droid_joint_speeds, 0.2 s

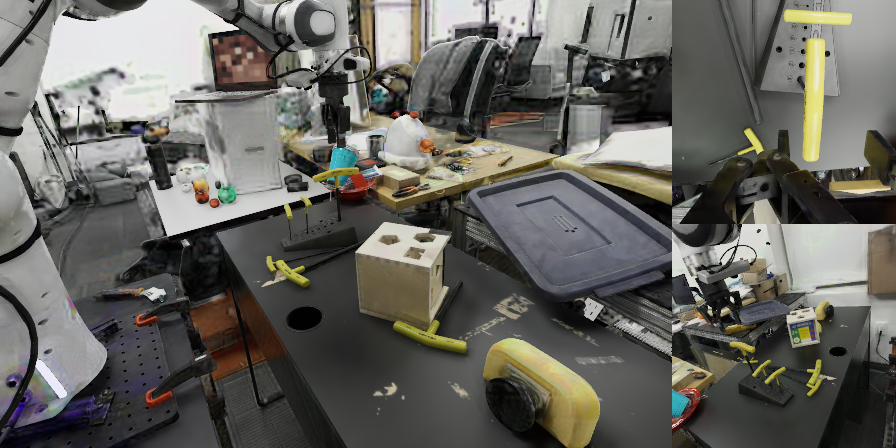R joints 19 32 -1 -81 0 112 25, 666 223 261, -4 0 -100, 14 99 -1, 59. Camera 196 -633 490, 42 80 -43, 86 -50 -9

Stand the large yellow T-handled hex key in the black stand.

[0.00, 0.01, 0.00, 0.00, 0.00, 0.00, 0.00, 0.32]
